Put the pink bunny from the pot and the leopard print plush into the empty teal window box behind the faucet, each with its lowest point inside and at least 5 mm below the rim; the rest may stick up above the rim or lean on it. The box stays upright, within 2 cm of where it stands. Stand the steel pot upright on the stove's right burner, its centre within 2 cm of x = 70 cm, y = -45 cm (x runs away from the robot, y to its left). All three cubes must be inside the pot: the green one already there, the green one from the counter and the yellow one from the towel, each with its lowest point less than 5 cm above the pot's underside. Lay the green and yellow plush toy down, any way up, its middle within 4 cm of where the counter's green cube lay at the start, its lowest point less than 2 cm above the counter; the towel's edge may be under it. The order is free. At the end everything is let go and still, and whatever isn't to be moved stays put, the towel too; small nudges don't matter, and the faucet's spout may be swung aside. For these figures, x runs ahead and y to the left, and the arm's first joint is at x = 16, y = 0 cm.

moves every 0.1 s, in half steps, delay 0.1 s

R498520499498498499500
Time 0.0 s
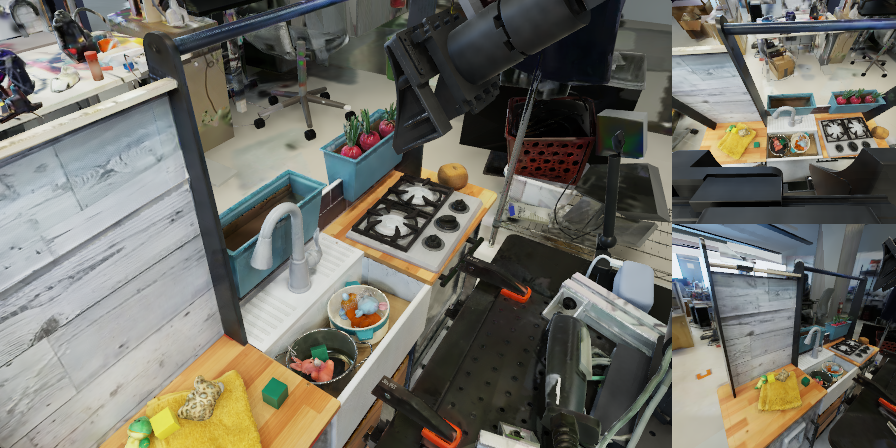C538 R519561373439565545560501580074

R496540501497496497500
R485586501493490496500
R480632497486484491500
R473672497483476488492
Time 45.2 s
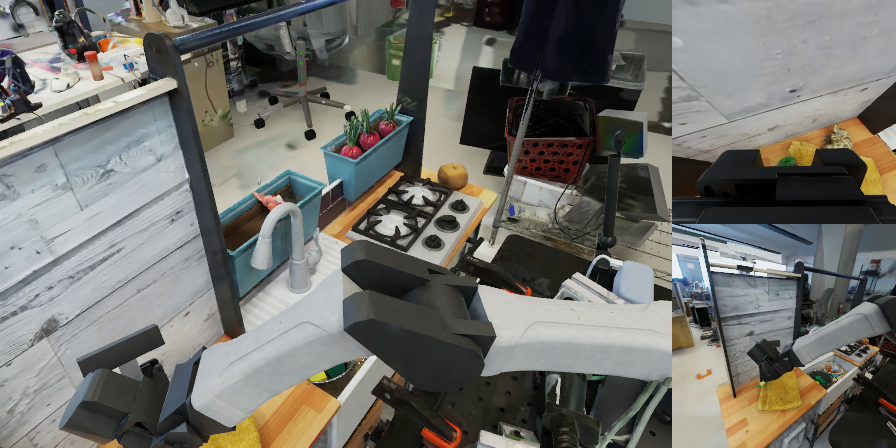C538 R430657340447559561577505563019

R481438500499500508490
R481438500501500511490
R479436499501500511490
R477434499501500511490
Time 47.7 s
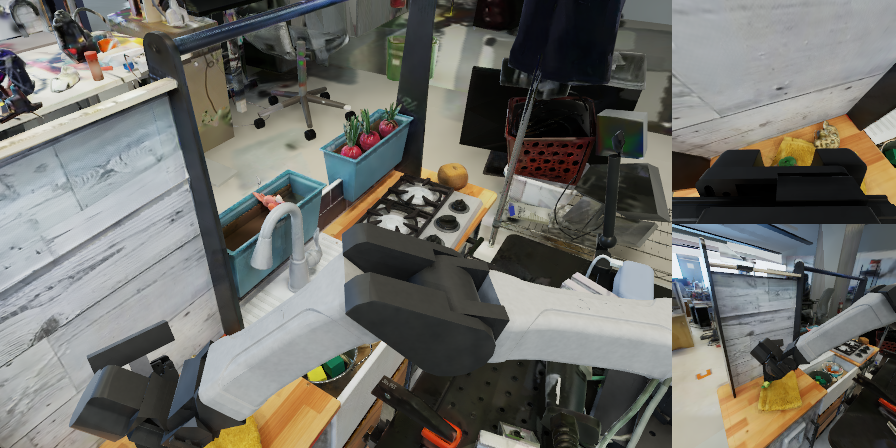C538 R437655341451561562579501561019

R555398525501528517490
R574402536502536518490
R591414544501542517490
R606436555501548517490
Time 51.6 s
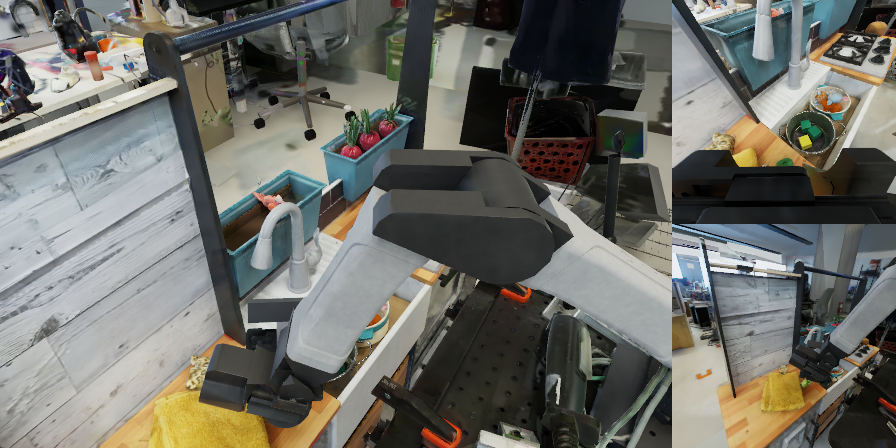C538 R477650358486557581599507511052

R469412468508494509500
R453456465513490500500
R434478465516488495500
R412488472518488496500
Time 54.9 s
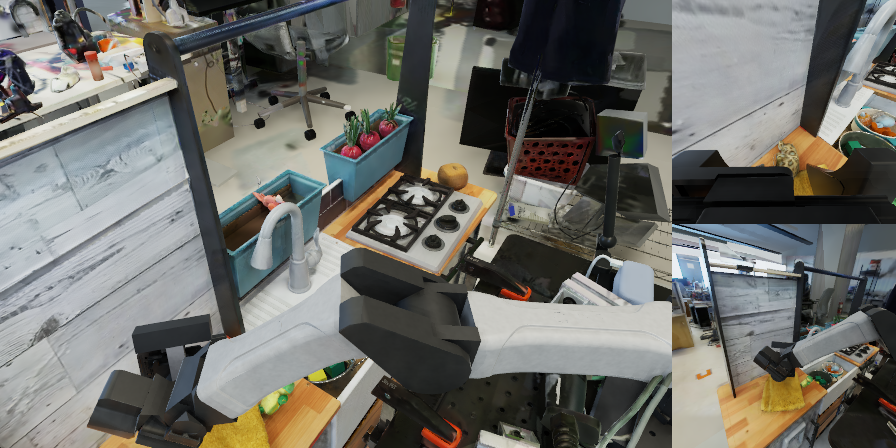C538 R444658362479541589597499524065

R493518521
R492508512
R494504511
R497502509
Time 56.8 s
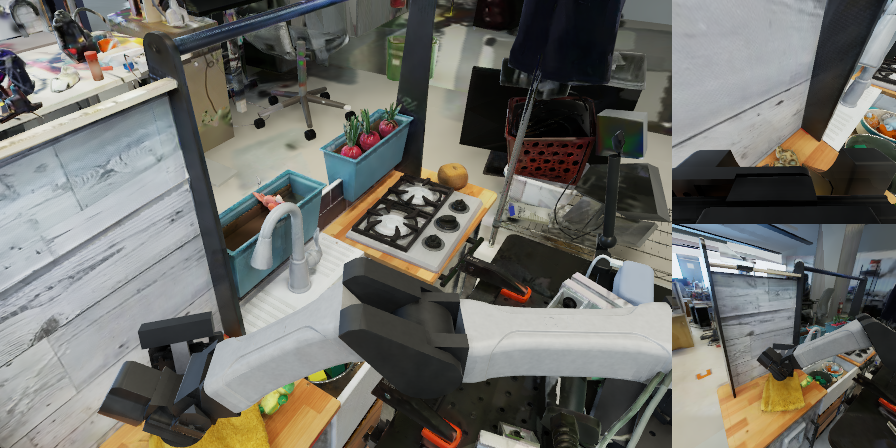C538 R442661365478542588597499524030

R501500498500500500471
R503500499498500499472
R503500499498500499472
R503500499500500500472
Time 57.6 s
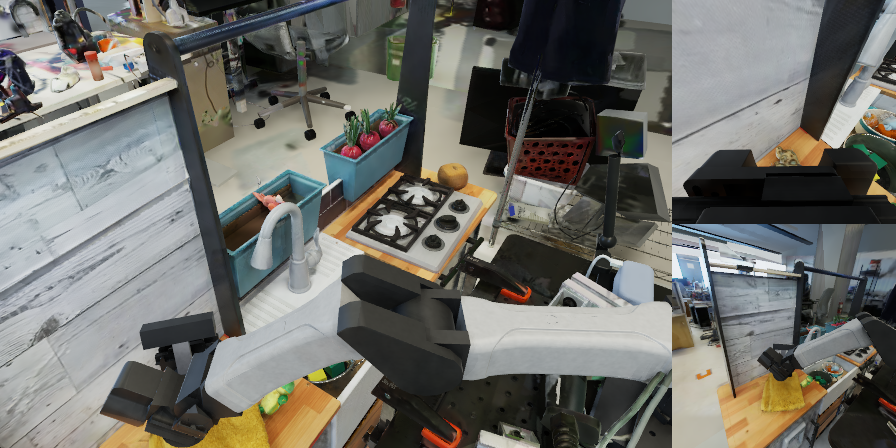C538 R443659364478542588597499525028

R496428499501500504490
R504462499500500500490
R503472499
R498466499
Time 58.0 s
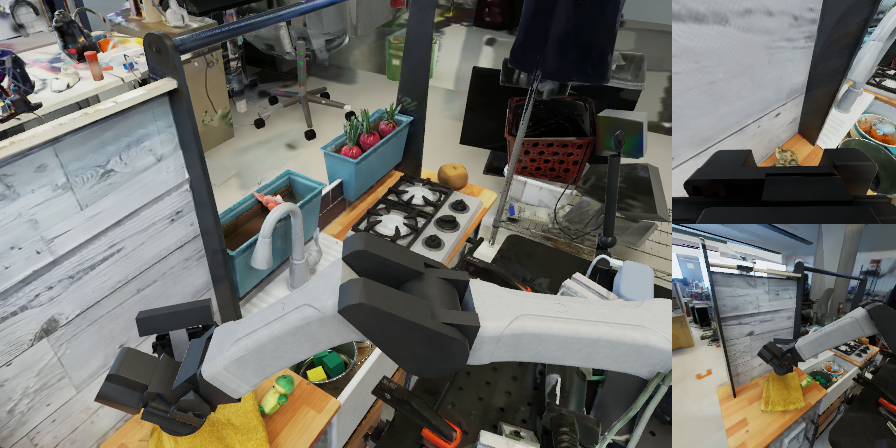C538 R445656364479543588597496525028

R490456499
R485452499502500507490
R485452499502500507490
R483450501501500509490
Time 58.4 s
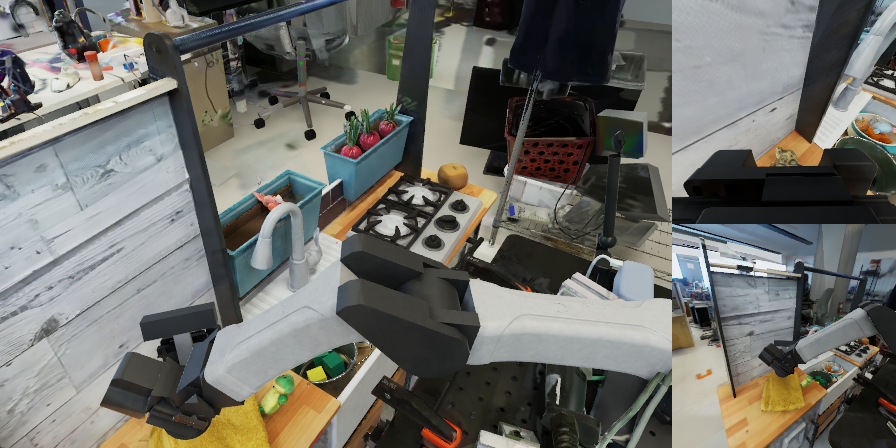C538 R446657364480543588597495525028

R483450501501500509490
R483450501501500509490
R481450500501500509490
R483462501501500509490
R492480499
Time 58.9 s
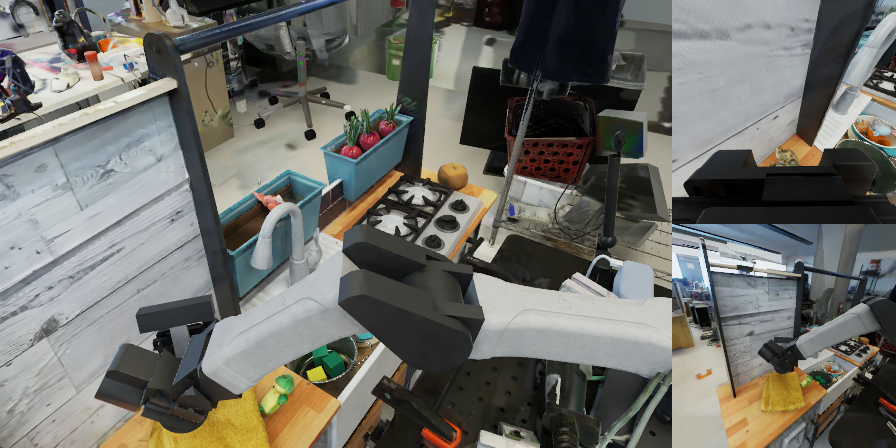C538 R443650364478542588597499525028

hold
R509514499
R506514500
R504512499
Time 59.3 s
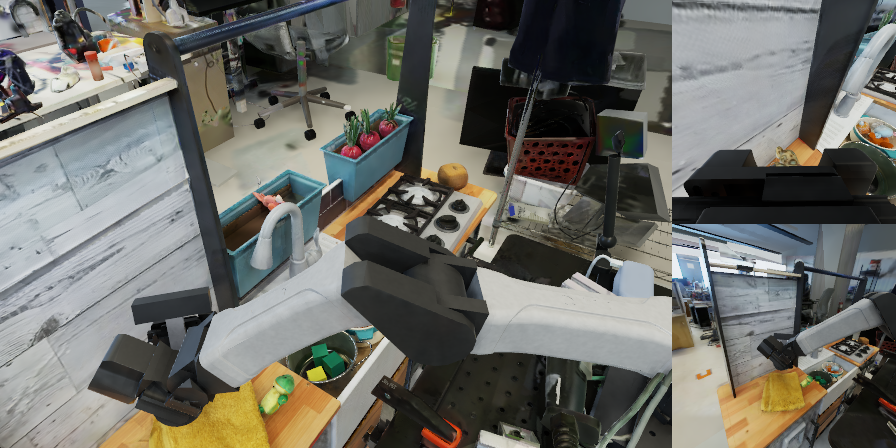C538 R443649364477542588597500525028

R504512499
R504512501
R504512501
R504510499
R504510499
R504510501
R508502503
R511494504
R529488508498498499490
R539476509
R544448515496496501490
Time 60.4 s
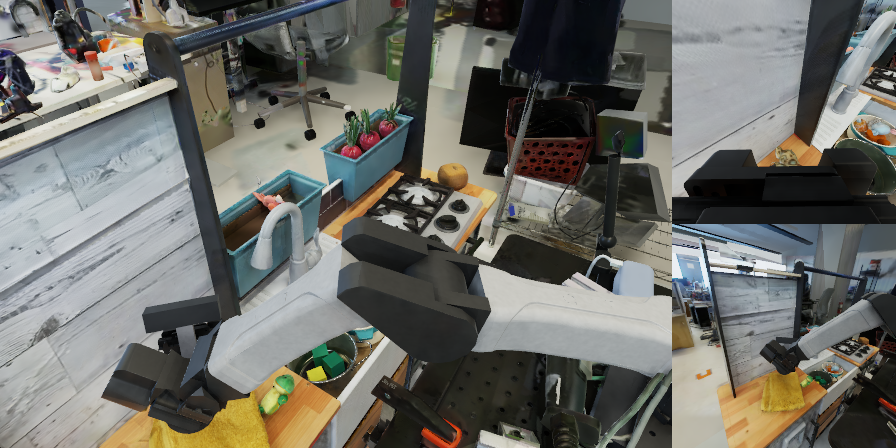C538 R450655364479543588597496525028

R535426520496494507490
R536414525495492509490
R544416526494492506490
R559424526491490501490
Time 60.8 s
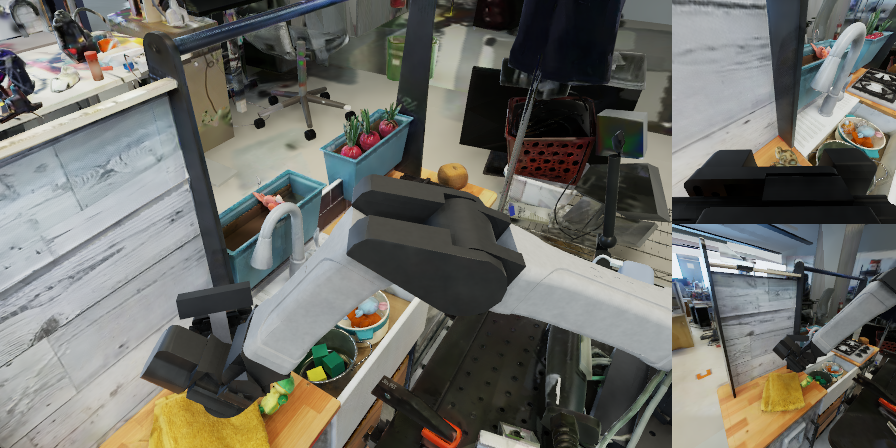C538 R459647368477544587596499526028

R565428526491488501490
R574424536490486503490
R578418543489484502490
R584408562487480500490
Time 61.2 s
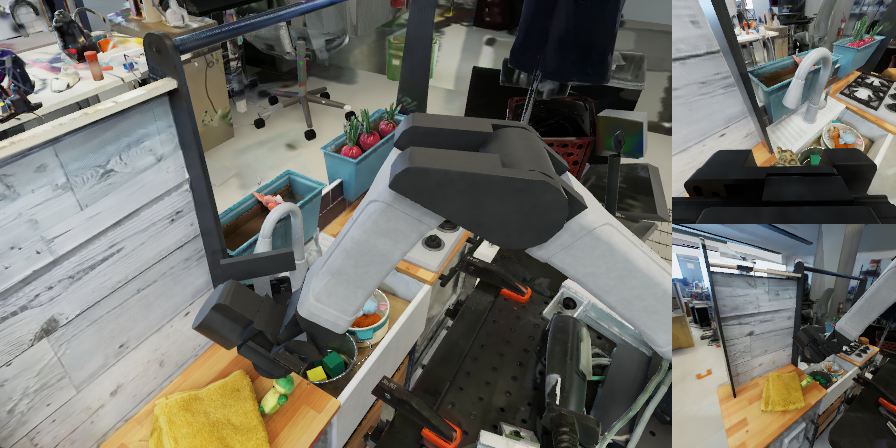C538 R474639373474547584596500529028

R586402576487478502490
R580400595487474502490
R570404604487472502490
R546410613487468502490
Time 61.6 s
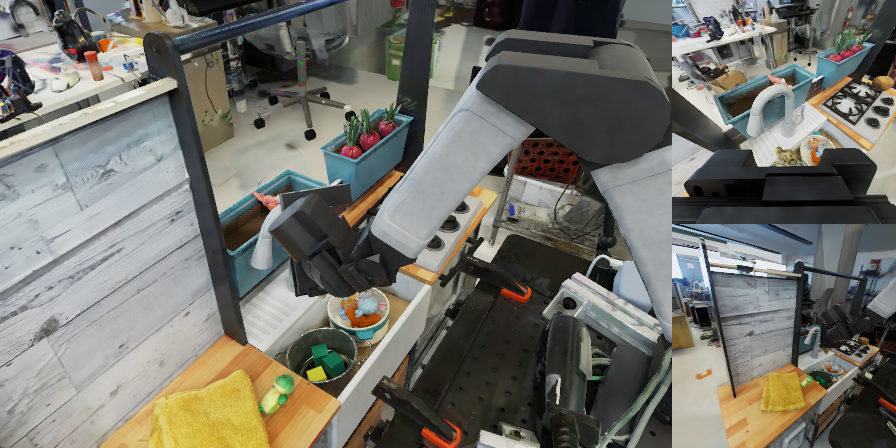C538 R490624391470553580594503533028

R530416618486464504490
R504424620486464504490
R478414626490464509490
R449418618494466511490
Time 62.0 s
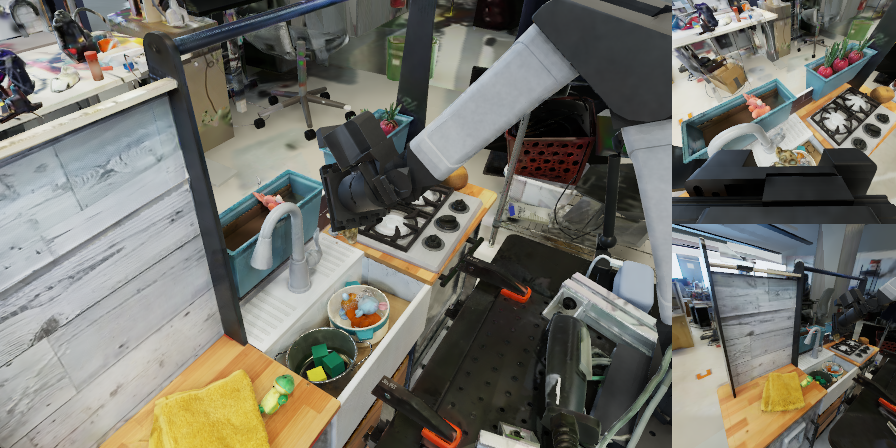C538 R498614413465560572592506540028

R442448603495468509490
R438494578490472503490
R436518563489474501490
R431522555491478501490
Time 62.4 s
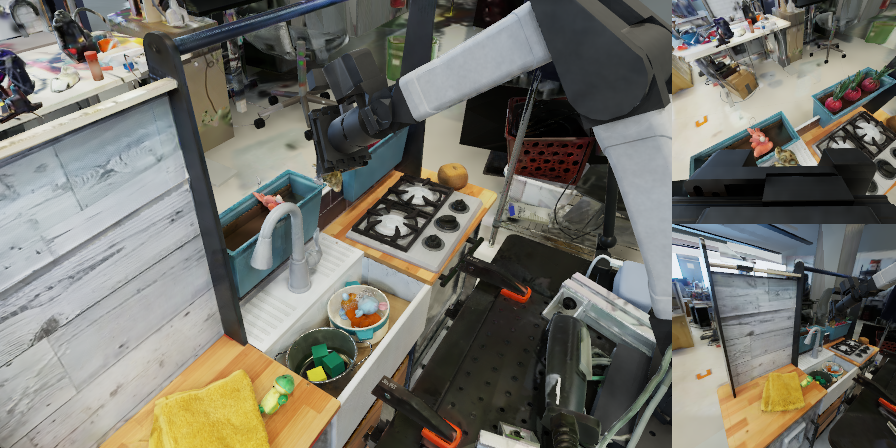C538 R490608431457561566587509548028

R425516553494482504490
R429512548496486505490
R434516545496488505490
R449534533495490503490
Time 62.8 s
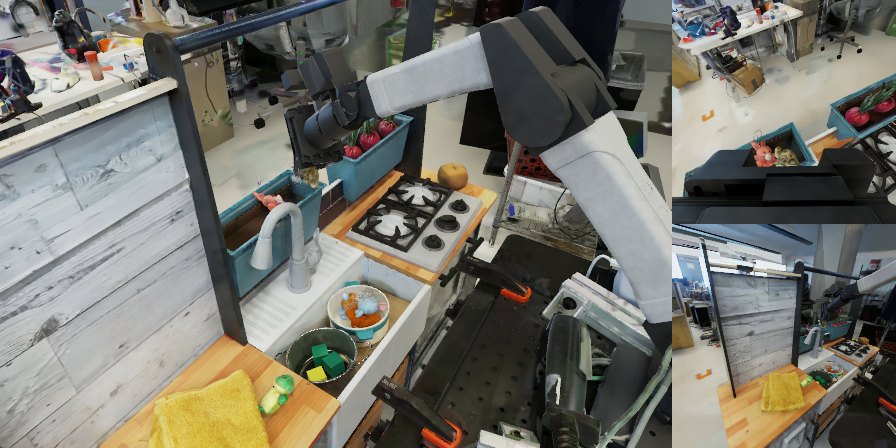C538 R479612439453563562584511553028

R460548524494492500490
R475558513493492496490
R480558508493494496490
R486546504494494498490
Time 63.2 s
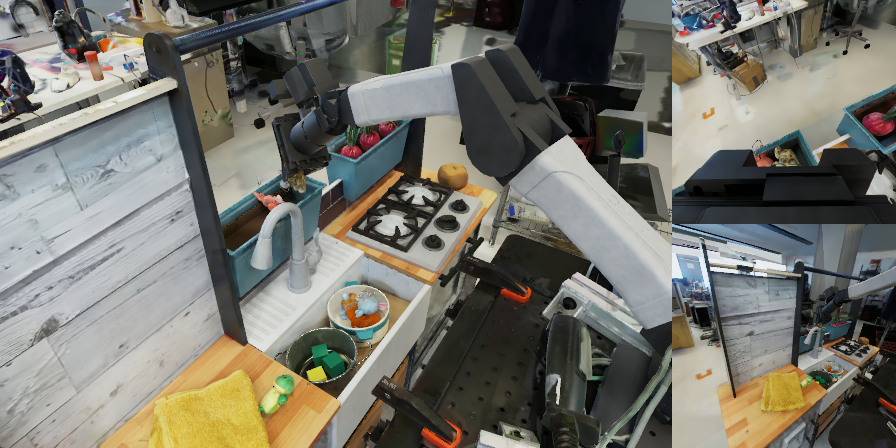C538 R475620443453566559583511554027

R486534504496496499490
R489520502
R489512502
R491508501
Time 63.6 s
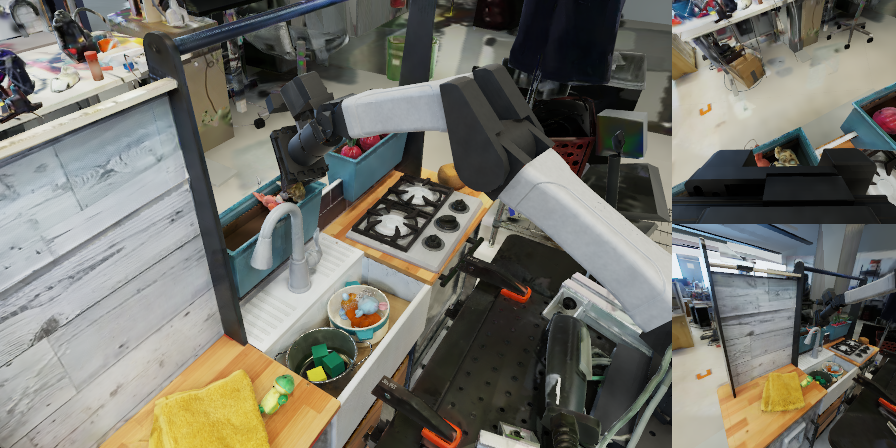C538 R474625443454567558584511554027

R494506500
R494506498
R494508498
R494508498
R496508499
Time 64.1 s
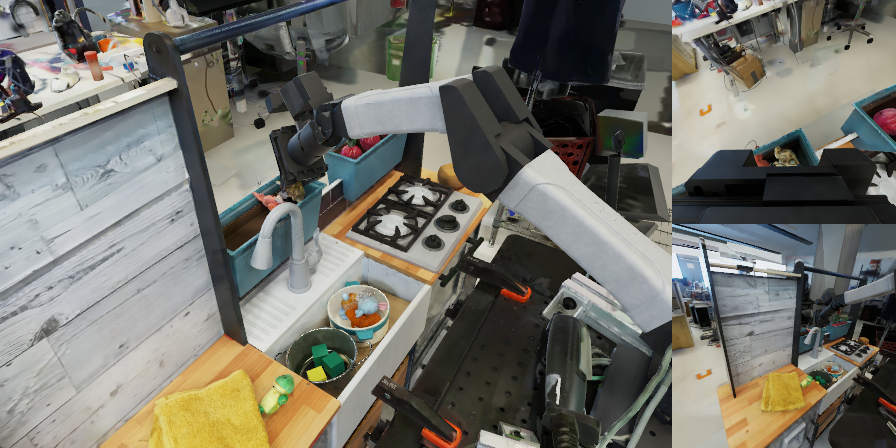C538 R474625444453567558583511554027

R497506497
R497502497
hold
hold
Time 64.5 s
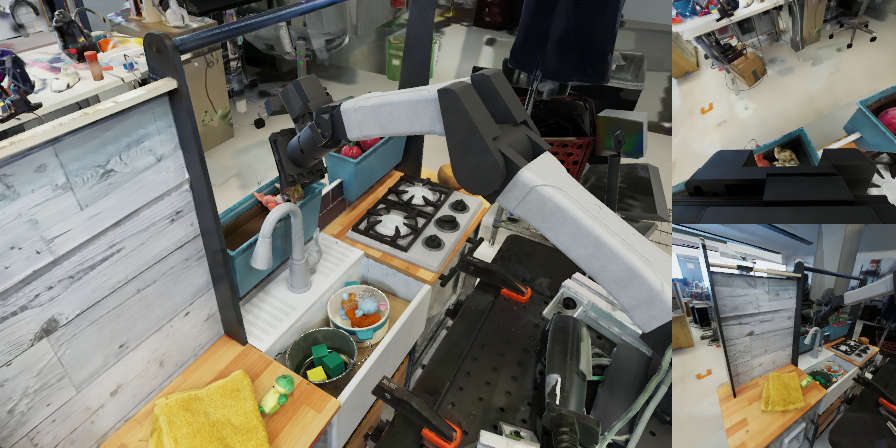C538 R473626443453567557583512555027

hold
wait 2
R502500501500500500522
R502500501500500500522
R500500500498500499520
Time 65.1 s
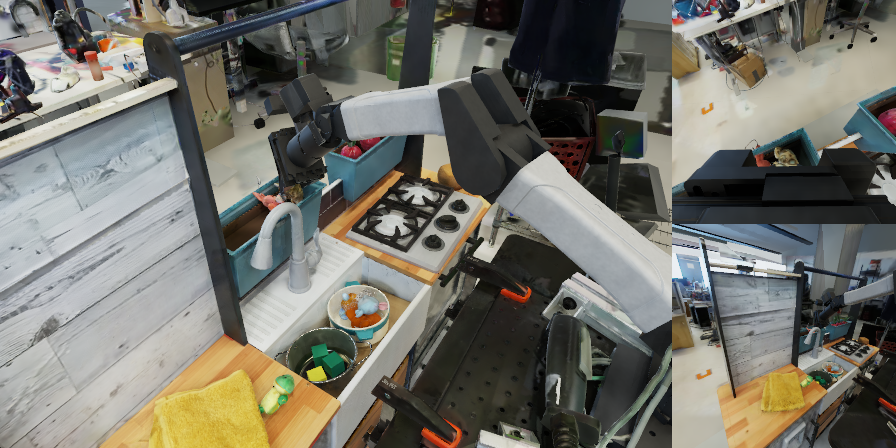C538 R473625443452567557583512555048

hold
hold
hold
hold
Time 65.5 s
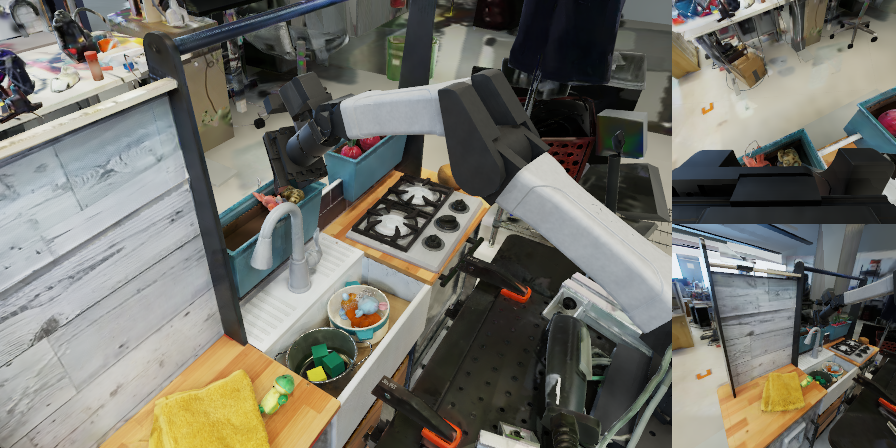C538 R473625443452568556583512555048

hold
R497452503506500506500
R494398506513500513500
R506384496514500513500
R516366484514498513500
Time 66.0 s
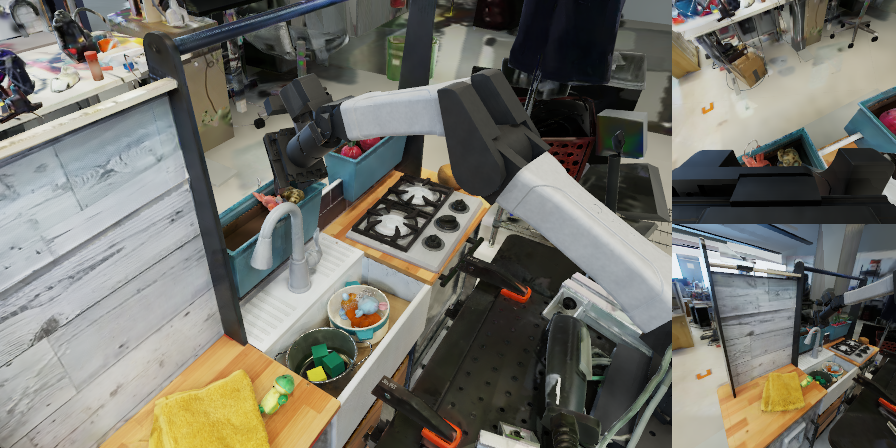C538 R474624442452567557582512555048

R533378471513494511500
R548404464510490508500
R564438454508486503500
R576458450506484500500
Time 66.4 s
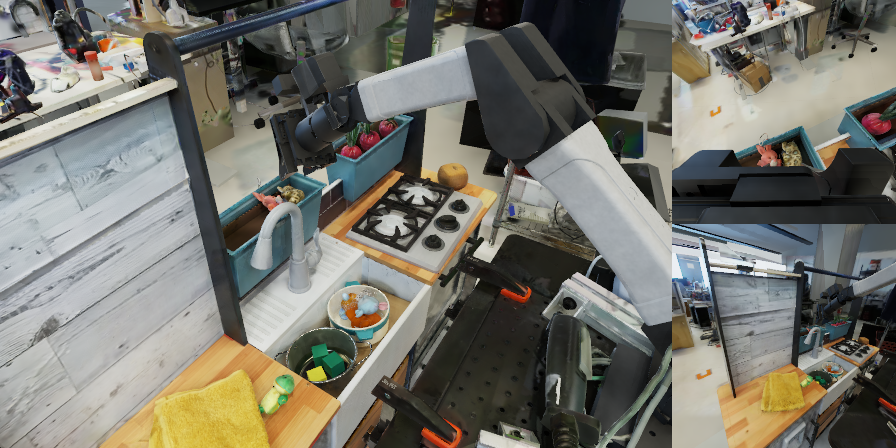C538 R479613437447563557579513559048

R582468445507478498500
R579464440509474499500
R560470440510468501500
R541482440512464502500
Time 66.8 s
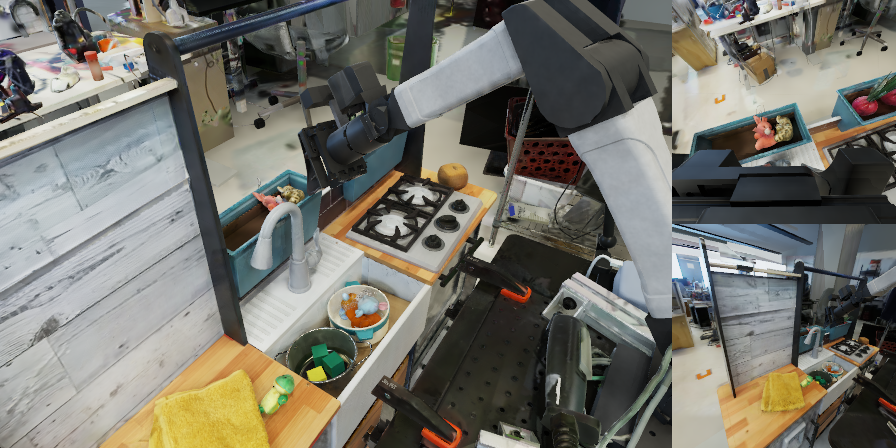C538 R492616427443565551573511568048

R526546422509450499492
R523606402504436495492
R516636389503424492492
R508648389505414491495
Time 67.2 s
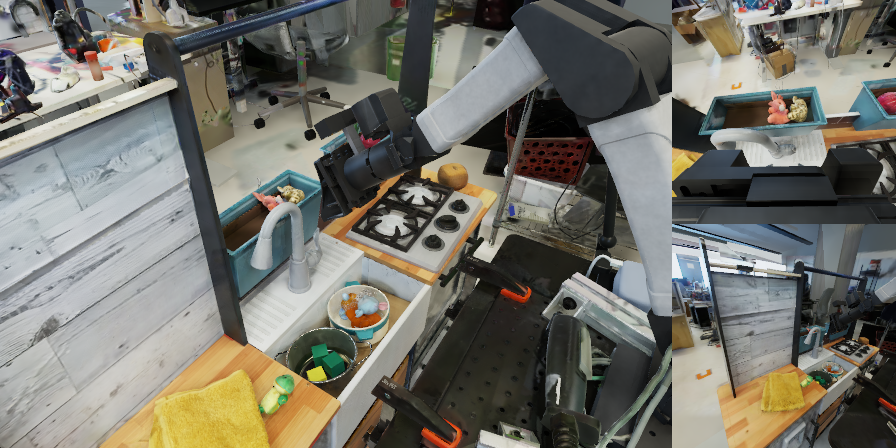C538 R494627416430562535551508586037

R496634406510416495492
R481606424515418501500
R475578443516428503494
R471562456517438506500
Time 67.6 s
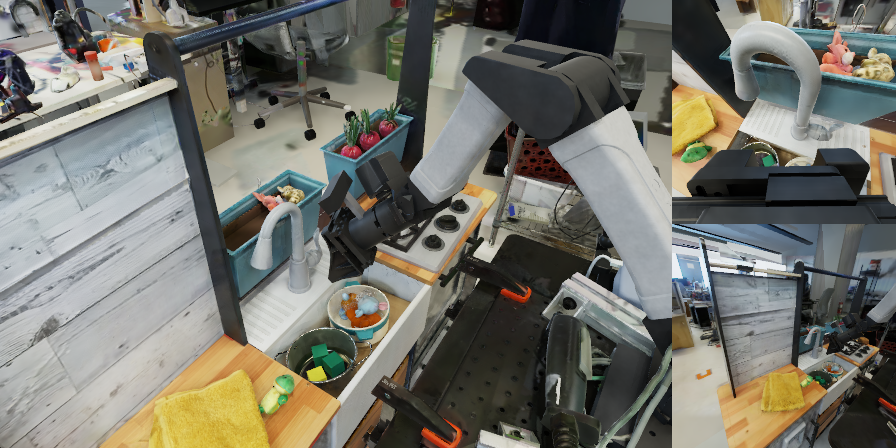C538 R495651403425565507515507599027

R470548469515452507500
R475544475513464506500
R481538481509476505500
R483532488507484504500
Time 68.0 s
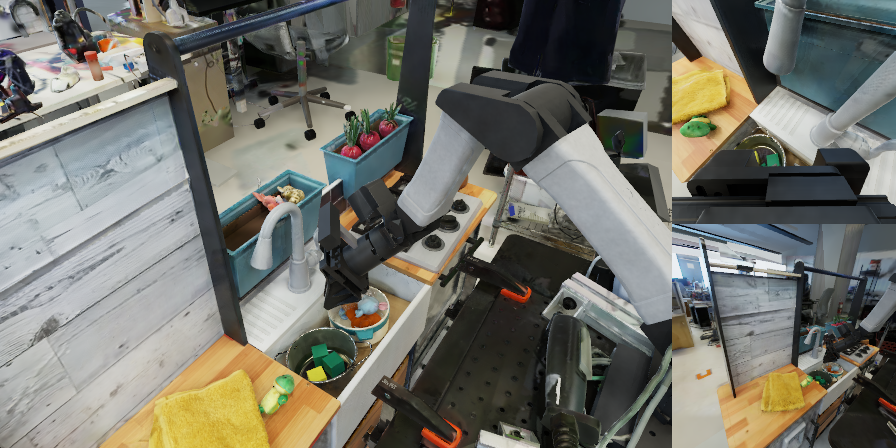C538 R491661399423564494495503600026

R485518495505490504500
R485508499505494504500
R487498502505496504500
R489494502505496504500
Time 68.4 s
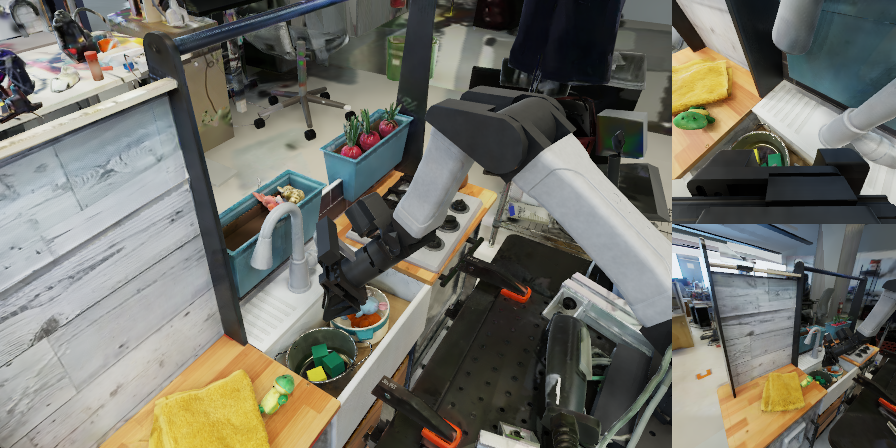C538 R491664398423564492492502600026

R491492501506496502500
R492492499
R492492497
R492494499
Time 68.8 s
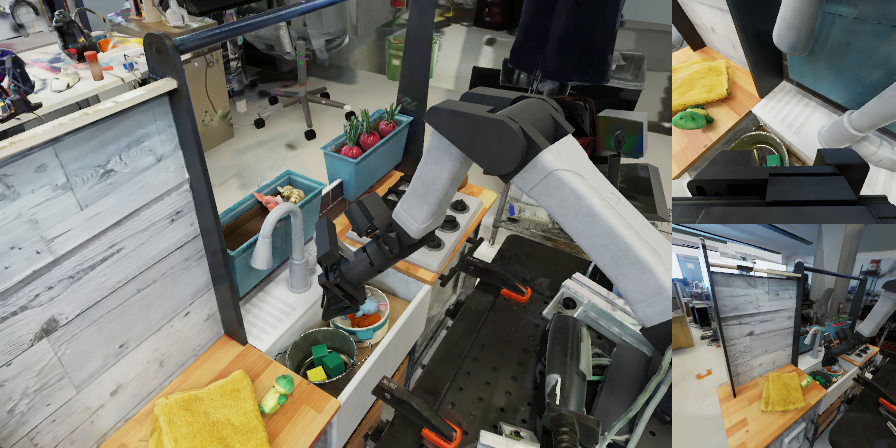C538 R490664398423563492490501600026

R494494500
R497494501
R499494504
R501496503
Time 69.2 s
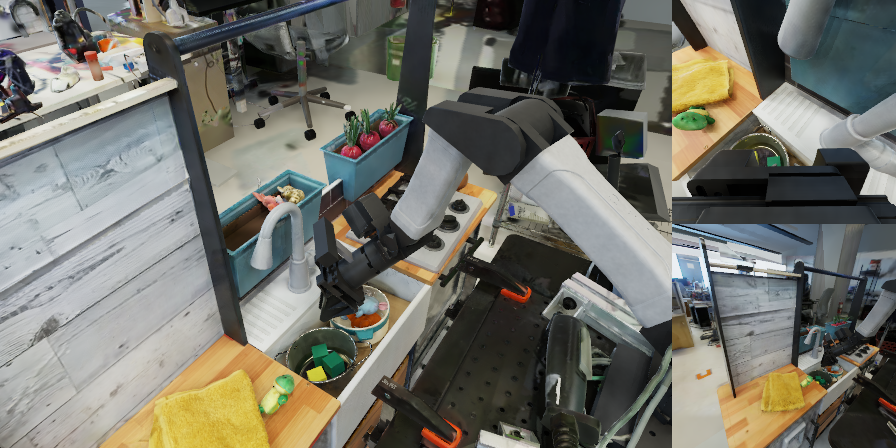C538 R489664398423563492489500599026

R501496503
R501496503
R501496503
R501496503
R502496501
R502496501
R499496502
R502496501
R502496501
R499508502499506497500
R494518504499512496500
R490540503500518494494
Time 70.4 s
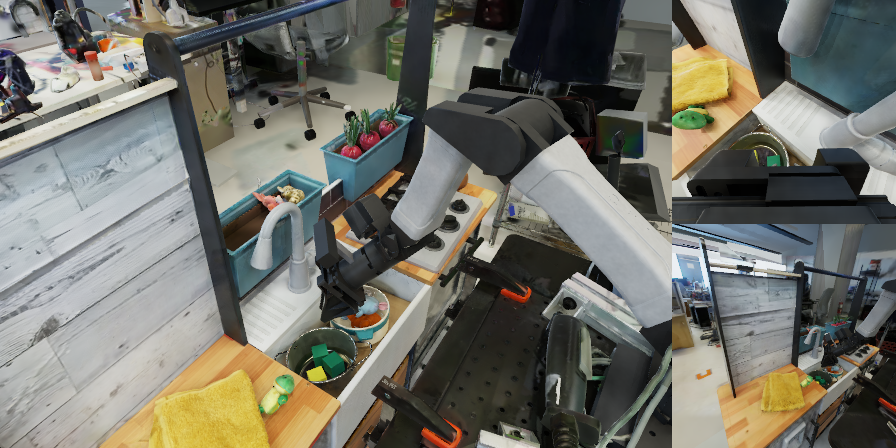C538 R489664399423563494491498600026

R491564497497522490494
R497584490491518489500
R504594487487514487500
R504580493490510492500
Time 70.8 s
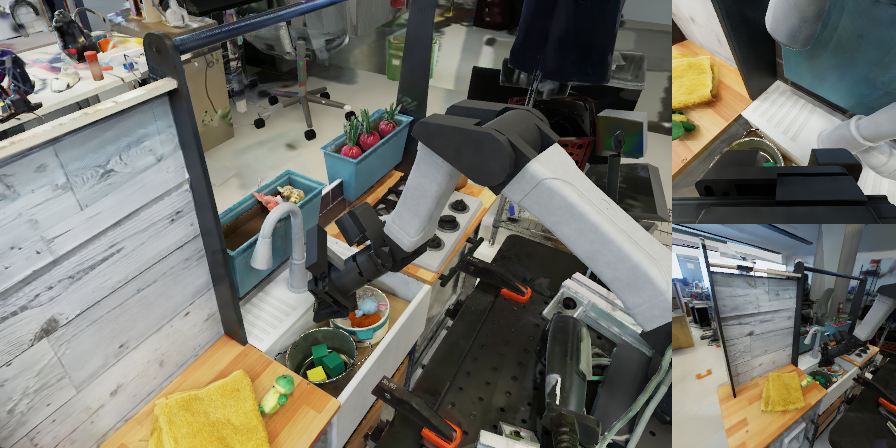C538 R487671399425566500498497600019

R499562497493506496500
R496544499496504499500
R497536497
R498532493494502498500
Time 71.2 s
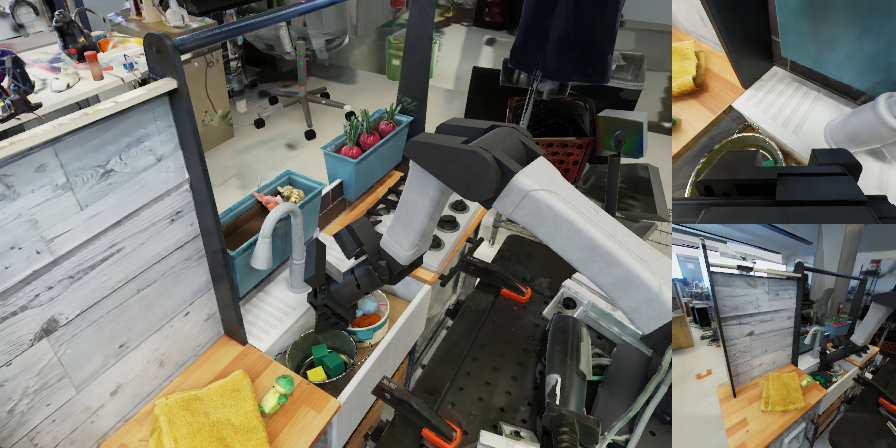C538 R487676400425566501499497600019

R501532492492502497500
R501530490492502497500
R504530489492502497500
R506532487492502497500
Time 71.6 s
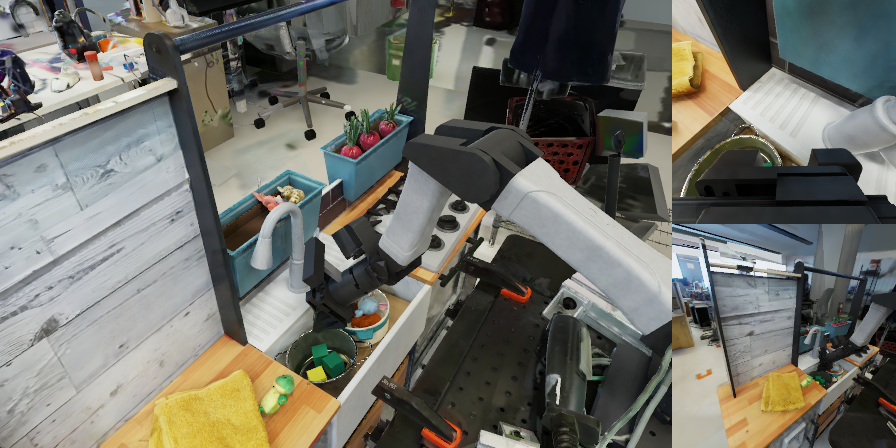C538 R486676400425566502499497600019

R504532487492502497500
R506528487493502496500
R503514492
R501504498
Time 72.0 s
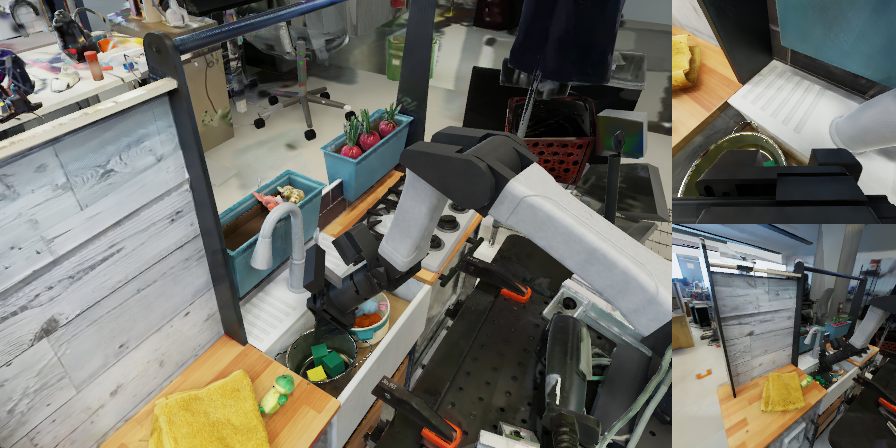C538 R487679399425567500500499600019

hold
hold
hold
hold
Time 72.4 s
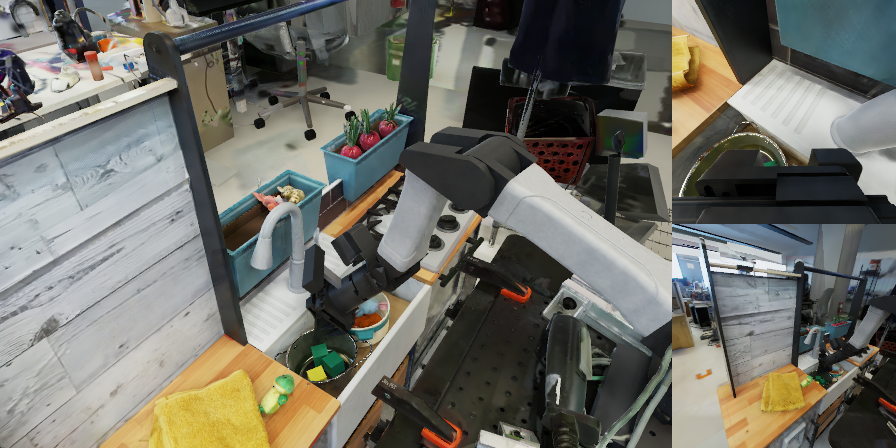C538 R487679399426567500500500600019

hold
hold
R503502499500500500480
R503502499500500500480
R502502501500500500492
